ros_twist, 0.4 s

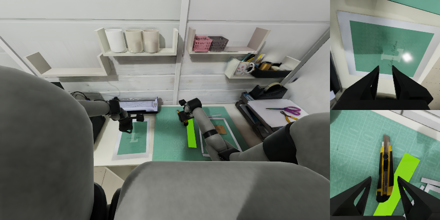R 558 -87 38, 38 12 -92, 38 -92 3, 64. L 432 277 65, 3 -8 -100, -97 -26 0, 32. Base. Camera 64 59 626, 70 -1 -72, 0 -100 1

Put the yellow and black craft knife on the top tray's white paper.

right_twist: {linear: {x: -0.001, y: 0.003, z: -0.027}, angular: {x: 0.01, y: 0.01, z: 0.00}}
right_gripper: {position: 0.065}
left_twist: {linear: {x: 0.000, y: 0.000, z: 0.000}, angular: {x: 0.00, y: 0.00, z: 0.00}}
left_gripper: {position: 0.032}
cmd_vel: {linear: {x: 0.000, y: 0.000}, angular: {z: 0.000}}
